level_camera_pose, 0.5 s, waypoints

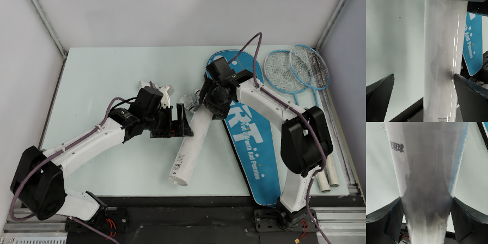R 58 828 531, -28 90 35, 87 39 -31, 64. L -31 802 434, 59 71 38, 80 -54 -25, 86. Camera 947, -2 86 51, 100 2 0
R514707383472590535587539469064 L492701359559571538580446475086

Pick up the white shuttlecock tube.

R512707382471589536586540468048 L495698360562569537578444473086
